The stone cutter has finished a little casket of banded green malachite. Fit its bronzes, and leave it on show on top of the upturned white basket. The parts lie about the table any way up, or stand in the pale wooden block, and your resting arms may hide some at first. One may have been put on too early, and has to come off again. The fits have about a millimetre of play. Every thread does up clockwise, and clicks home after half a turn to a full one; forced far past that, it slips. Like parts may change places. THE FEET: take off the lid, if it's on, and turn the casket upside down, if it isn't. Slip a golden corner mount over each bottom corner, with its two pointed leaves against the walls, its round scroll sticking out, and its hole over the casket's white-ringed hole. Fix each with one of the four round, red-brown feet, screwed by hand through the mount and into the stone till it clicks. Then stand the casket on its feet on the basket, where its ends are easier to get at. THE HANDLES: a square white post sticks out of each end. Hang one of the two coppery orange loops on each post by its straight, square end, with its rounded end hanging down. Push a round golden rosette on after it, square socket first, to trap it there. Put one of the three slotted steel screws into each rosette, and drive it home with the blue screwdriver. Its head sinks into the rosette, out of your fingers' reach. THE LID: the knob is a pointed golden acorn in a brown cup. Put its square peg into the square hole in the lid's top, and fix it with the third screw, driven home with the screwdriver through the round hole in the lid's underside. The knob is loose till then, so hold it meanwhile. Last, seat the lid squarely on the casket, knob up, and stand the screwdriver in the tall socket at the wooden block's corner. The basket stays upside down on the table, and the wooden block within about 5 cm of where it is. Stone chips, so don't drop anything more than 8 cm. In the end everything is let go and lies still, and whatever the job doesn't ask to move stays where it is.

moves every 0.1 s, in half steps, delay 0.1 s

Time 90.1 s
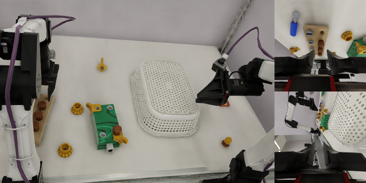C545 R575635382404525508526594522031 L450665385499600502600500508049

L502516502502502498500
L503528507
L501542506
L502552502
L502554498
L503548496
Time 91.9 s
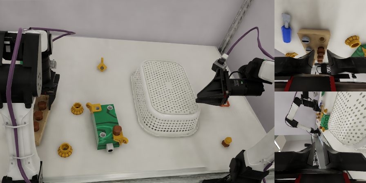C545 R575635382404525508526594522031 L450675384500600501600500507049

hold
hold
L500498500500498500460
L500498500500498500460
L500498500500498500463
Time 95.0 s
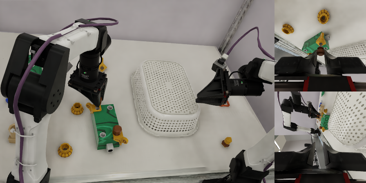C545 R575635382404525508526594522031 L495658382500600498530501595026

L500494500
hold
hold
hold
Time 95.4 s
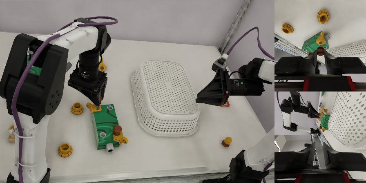C545 R575635382404525508526594522031 L495657382501600500529500596026

hold
L500506502502502502490
L501512504
L502516502
L502518500501502504490
L500514500
L500508502
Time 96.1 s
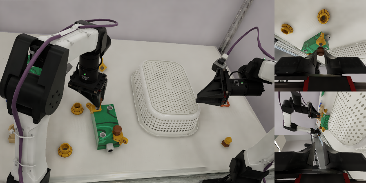C545 R575635382404525508526594522031 L496659381500600499530501595026

L497504506
L497504506
L497504504
L497504504
L497504504
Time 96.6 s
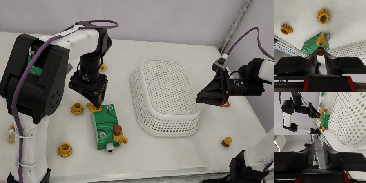C545 R575635382404525508526594522031 L496659381500600500530500595026

L500504502
hold
hold
hold
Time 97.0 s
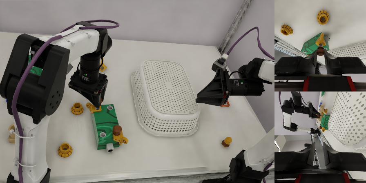C545 R575635382404525508526594522031 L496659382499600501530500595026

hold
L498504502
L498506502
L498506502
L498506502
L498506502
L498506500
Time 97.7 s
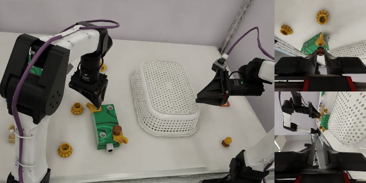C545 R575635382404525508526594522031 L496659382499600501530499595026

L498506500
L496506499
L496506499
L498506500
L498504498
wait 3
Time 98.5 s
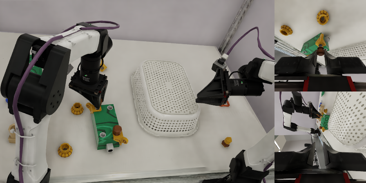C545 R575635382404525508526594522031 L496660382499600500530500595026

hold
L500500500
L502502500
L500504500
L498506500
L498506498
L498504498
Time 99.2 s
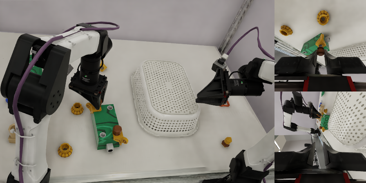C545 R575635382404525508526594522031 L496661381499600500530501595026

L500504502502498498490
L499504504502496498490
L499504506502480498490
L499504506502466498490
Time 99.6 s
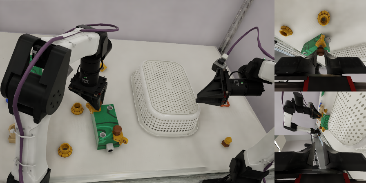C545 R575635382404525508526594522031 L496662381498600500530501595026

L499506506502454498490
L501508504502446498490
L501508504500450498490
L502510502500454498490
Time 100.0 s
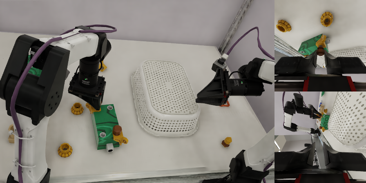C545 R575635382404525508526594522031 L495662381499600500510500599026

L500510500500468498490
L500510498500478500490
L496504499500486502490
L494504499500490502490
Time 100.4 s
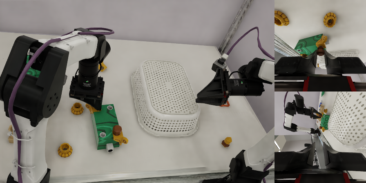C545 R575635382404525508526594522031 L496662381500600499499501600026

L494504499500492502490
L494504499500494502490
L496504497
L496504497
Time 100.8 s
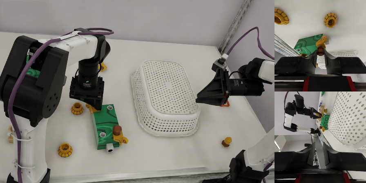C545 R575635382404525508526594522031 L496662381500600499497501600026

L496504497
L496504497
L496504497
L496504497
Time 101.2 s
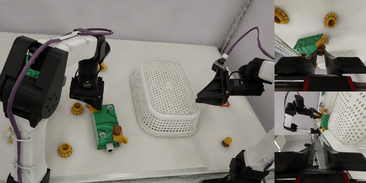C545 R575635382404525508526594522031 L496662381501600500496500600026

L496504497
L496504499
L496504497
L496504497501526504490
L498504498504552503490
L498506498506578503490
L498506498506594503490
L498506498502602502490
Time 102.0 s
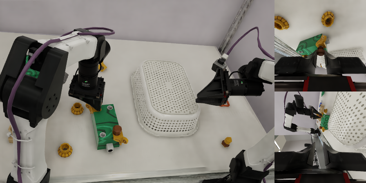C545 R575635382404525508526594522031 L496663381500600503519497598026

L498506498499604504490
L500506502497604504490
L500506500497604504490
L498504502497604504490
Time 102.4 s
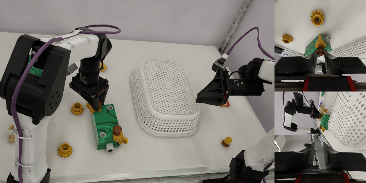C545 R575635382404525508526594522031 L496663382502600504554496584026

L496506501497604504490
L498506502497604504490
L497506504497604504490
L498506502497604504490
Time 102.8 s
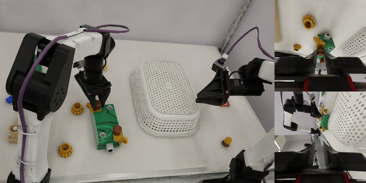C545 R575635382404525508526594522031 L496663382503600503585496553026

L497506504497604504490
L499506504497604504490
L499506504497606504490
L499506504497606504490
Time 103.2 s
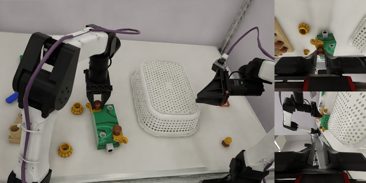C545 R575635382404525508526594522031 L497663382503600502600497507026

L501506506497606504490
L501506506497604504490
L501506506496604501490
L503506507498604502490
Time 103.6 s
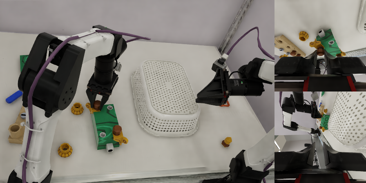C545 R575635382404525508526594522031 L497663381503600502593498463026

L503506507498604502490
L505506507498602502490
L505506507496600501490
L506506503496582501490
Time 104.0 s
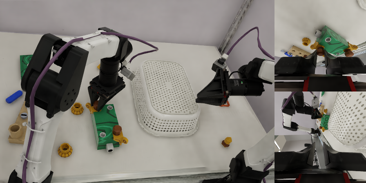C545 R575635382404525508526594522031 L497663381502600500573499431026

L508506501496564499490
L506506501498542500490
L506506501498528500490
L506504501498520498490
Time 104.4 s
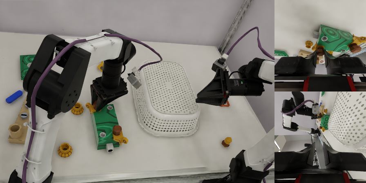C545 R575635382404525508526594522031 L497664381501600499552499414026

L506504501498514498490
L506504501496512497490
L506504501496510497490
L506504501498510498490
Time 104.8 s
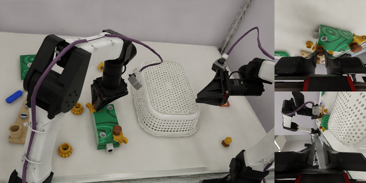C545 R575635382404525508526594522031 L497664381501600499550499414026

L506504501498510498490
L506504501498510498490
L506504501498508498490
L506504501
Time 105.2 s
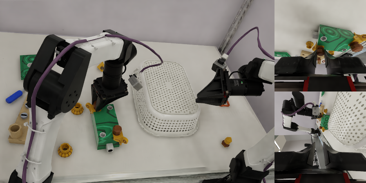C545 R575635382404525508526594522031 L497664381501600499547499412026

L506504501
L504504501
L504504501
L503504505502520498490
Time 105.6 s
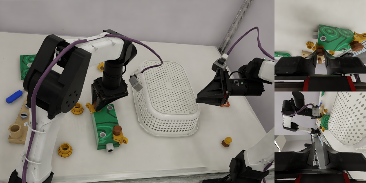C545 R575635382404525508526594522031 L497664381501600499546498411026

L501504508504544501490
L501506508504566501490
L501506508506580499490
L501506506506586499490
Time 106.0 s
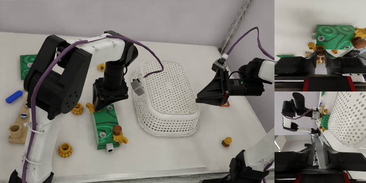C545 R575635382404525508526594522031 L497664381500600498523498403026

L501506506504586499490
L503506507504586499490
L503504505502586498490
L501506504502586498490
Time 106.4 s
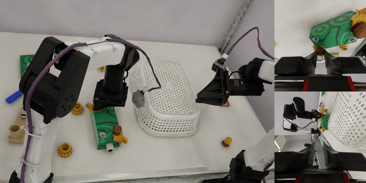C545 R575635382404525508526594522031 L497664381500600499488499401026

L504506503502588500490
L502504502502586500490
L502504500502582498490
L500504498502564498490
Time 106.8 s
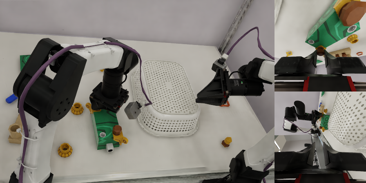C545 R575635382404525508526594522031 L497664380499600499449499414026

L497504495502546498490
L497504495500528498490
L497504495500514500490
L499504496498506500490
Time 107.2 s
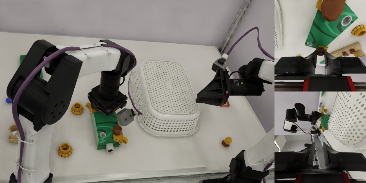C545 R575635382404525508526594522031 L497664380499600500430500428026

L499504496
L497504495
L497504495
L497504495
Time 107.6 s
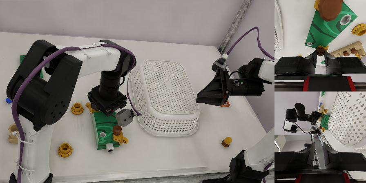C545 R575635382404525508526594522031 L497664380499600500429500429026

L499504496
L497504495
L497504495
L497504495
L497504495
L497504495
L497504495498500498531
L497504495498500498531
L499504496498498498529
L500492498
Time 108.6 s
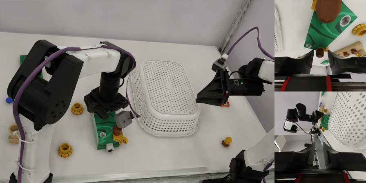C545 R575635382404525508526594522031 L497666380499600499429498430055

L502492498
L502492500
L502492498
L503486496501490496500
L503482492499484494500
L503482492499448494500
L503482492499414496500
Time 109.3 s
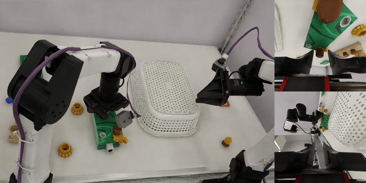C545 R575635382404525508526594522031 L497666379500600499432499426056

L503482494498374498500
L503484496498348500500
L501490496496336501500
L501490494496334501500
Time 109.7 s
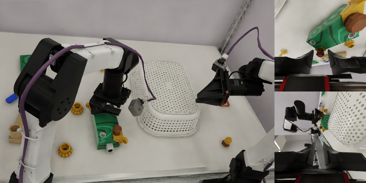C545 R575635382404525508526594522031 L499665380502600499475500403056

L500486498496332501500
L498486502496330501500
L497486504496330501500
L499486506496330501500
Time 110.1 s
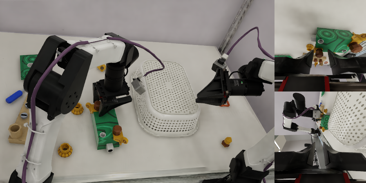C545 R575635382404525508526594522031 L500665381503600499557498418056

L499488508496332501500
L499488508496332501500
L497490506496332501500
L496490510496330499500
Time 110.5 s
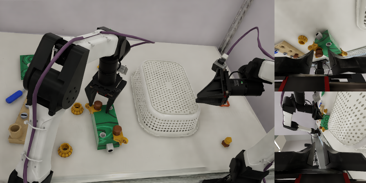C545 R575635382404525508526594522031 L499665382504600500598496480056

L495490509498334502500
L491490507498338502500
L486490496498372502500
L483490491500404502500
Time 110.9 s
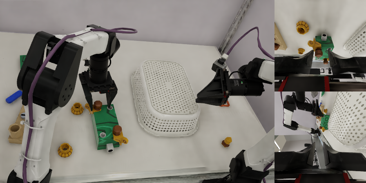C545 R575635382404525508526594522031 L498666382503600498587499550056

L488484498504440503500
L489482504506464503500
L490482511508478503500
L491482509508486503500
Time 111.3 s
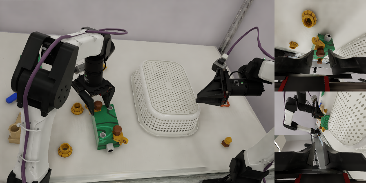C545 R575635382404525508526594522031 L498666381504600497574500567056

L489482508508490503500
L489482508508492503500
L489484508508494503500
L491486507506496503500
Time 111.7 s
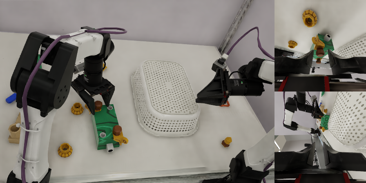C545 R575635382404525508526594522031 L497664382504600498571498570056

L493492503
L496500501
hold
hold
